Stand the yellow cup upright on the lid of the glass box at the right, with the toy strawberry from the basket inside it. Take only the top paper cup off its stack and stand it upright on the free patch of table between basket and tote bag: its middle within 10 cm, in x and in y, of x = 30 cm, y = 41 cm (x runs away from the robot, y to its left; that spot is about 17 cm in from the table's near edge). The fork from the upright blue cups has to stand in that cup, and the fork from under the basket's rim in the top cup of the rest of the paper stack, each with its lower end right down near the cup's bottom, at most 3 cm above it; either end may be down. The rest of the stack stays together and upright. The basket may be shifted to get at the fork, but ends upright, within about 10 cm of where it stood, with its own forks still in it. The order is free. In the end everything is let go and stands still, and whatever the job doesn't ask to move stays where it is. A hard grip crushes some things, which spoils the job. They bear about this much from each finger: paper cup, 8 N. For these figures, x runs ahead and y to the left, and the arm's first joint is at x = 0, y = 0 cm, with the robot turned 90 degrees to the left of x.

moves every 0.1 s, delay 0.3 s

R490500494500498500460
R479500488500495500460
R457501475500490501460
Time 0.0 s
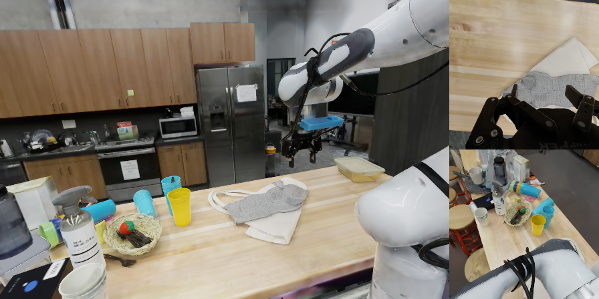C515 R566567418502600495405500468089e601482309

R440501464501486501466
R429500456501484501476
R426499452502483501486
R425499452502483502495
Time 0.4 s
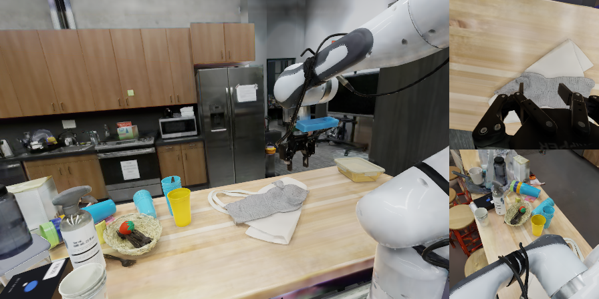C515 R559568415502600494408500462063e601482309

R426499453502483502500
R426499455502484503500
R425499457501484502500
R422499459500484502500
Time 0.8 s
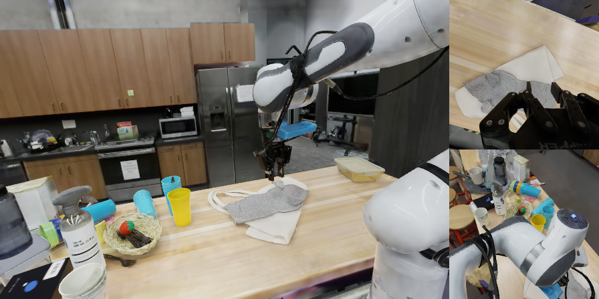C515 R536569401503600495417500444043e603482308

R419499460500483502500
R416499460499483502500
R415499460499483501500
R414499459498483501500
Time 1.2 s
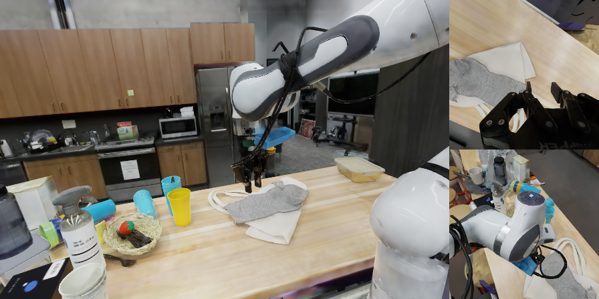C515 R515569386502600499429501429043e603481311

R413499459498483501500
R412501460498483501500
R412502462499483501500
R411505465499482500500
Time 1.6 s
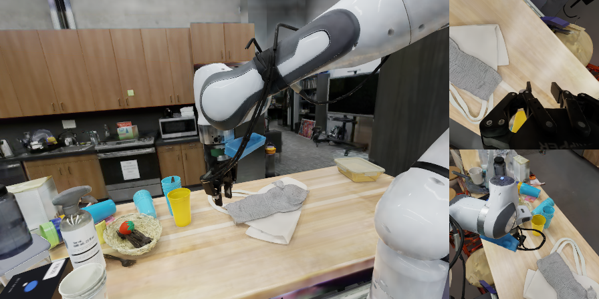C515 R492570372501600501444501417043e596479319

R410507466499481500500
R408511467499481500500
R407513468498482500500
R407517469497483500500
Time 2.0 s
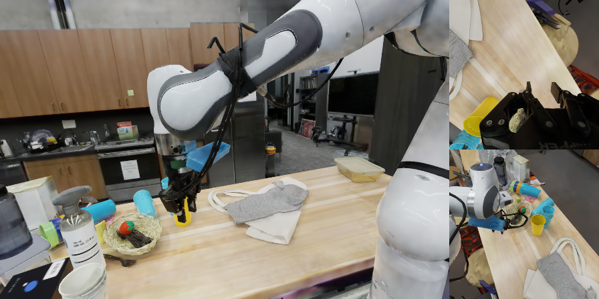C515 R469571359500600501462501408043e582477330

R407519471497484500500
R417520476497486499500
R426519481498488498500
R443514488498491498500
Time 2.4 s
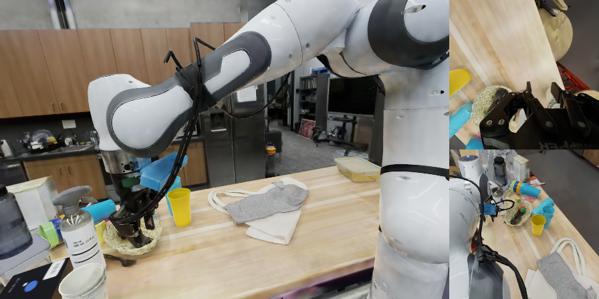C515 R445575348498600502482502402043e563482344

R456509493499494498500
R472502499500497498500
R483497502
R491494504
